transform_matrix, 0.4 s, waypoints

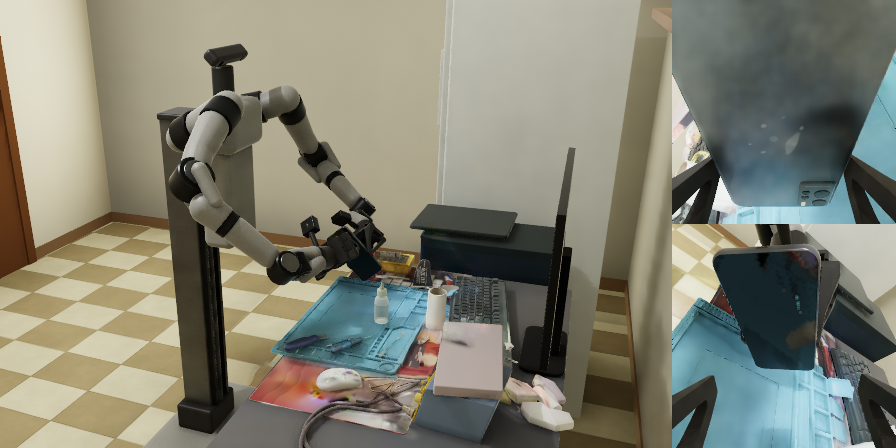R 376 -136 168, 15 95 -28, 79 6 61, 89. L 395 -40 125, 18 -94 -30, -74 7 -67, 77. Camera 900 -1663 843, -31 89 -34, 94 33 0
right matrix: -0.597 0.788 0.148 0.376 0.315 0.061 0.947 -0.136 0.737 0.613 -0.285 0.168; gripper: 0.089
left matrix: -0.648 -0.739 0.184 0.395 -0.347 0.071 -0.935 -0.040 0.678 -0.669 -0.303 0.125; gripper: 0.077

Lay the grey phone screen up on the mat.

right matrix: -0.615 0.776 0.137 0.375 0.299 0.069 0.952 -0.126 0.729 0.627 -0.275 0.168; gripper: 0.090
left matrix: -0.635 -0.747 0.196 0.395 -0.304 0.008 -0.953 -0.047 0.710 -0.664 -0.232 0.133; gripper: 0.036
